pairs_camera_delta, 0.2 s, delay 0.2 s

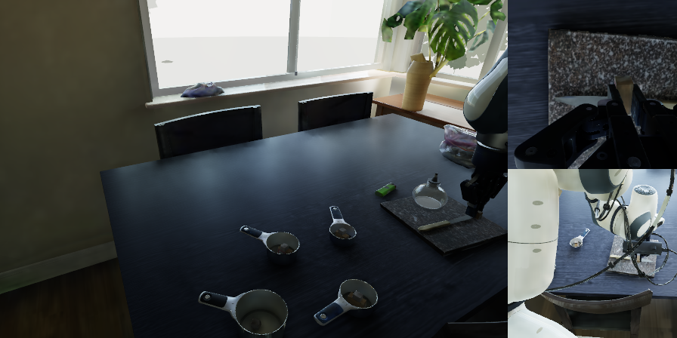R 520 97 744, -1 90 43, -91 16 -37, 14. Camera 483, 0 -89 -45

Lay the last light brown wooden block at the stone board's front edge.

position x=-16 y=+20 z=-26 rotation rx=+1.4 ry=+3.2 rz=+0.6 grip=-14
